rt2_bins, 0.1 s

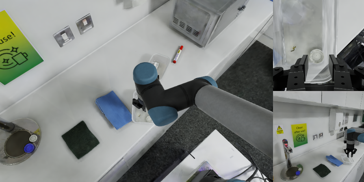R 428 -17 97, -7 -8 -99, -66 -75 10, 30. Camera 229 211 832, 37 -29 -88, -63 -78 -1

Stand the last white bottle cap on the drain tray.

0 128 128 128 128 128 128 165
